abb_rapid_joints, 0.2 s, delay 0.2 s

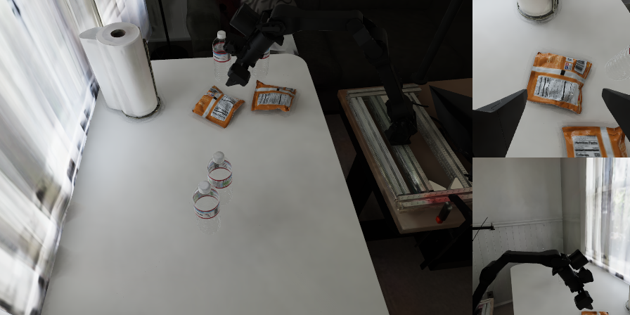R joints -20 124 117 -50 0 0, 518 -186 157, 52 -19 -83, -34 -94 0, 86. Camera 597 693 848, -6 -62 -78, -99 10 0
MoveAbsJ [-19.8,124.0,117.3,-49.8,-0.1,0.4], vmax, fine, tool0;
g_MoveTo 85.6;

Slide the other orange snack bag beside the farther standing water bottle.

MoveAbsJ [-19.8,124.2,116.7,-48.8,-0.1,0.0], vmax, fine, tool0;
g_MoveTo 86.0;
